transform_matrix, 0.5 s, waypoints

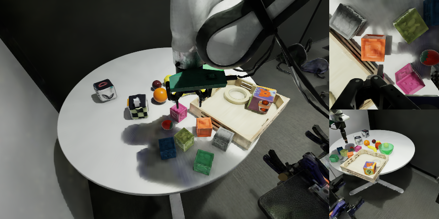R 510 309 150, 0 -2 -100, 43 90 -2, 72. Camera 163 535 554, 65 -26 -71, -44 -90 -8
matrix: -0.904 0.427 0.002 0.510 0.427 0.904 -0.019 0.309 -0.010 -0.017 -1.000 0.150; gripper: 0.072

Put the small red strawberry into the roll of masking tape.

matrix: -0.857 0.515 -0.001 0.565 0.515 0.857 0.000 0.374 0.001 0.000 -1.000 0.066
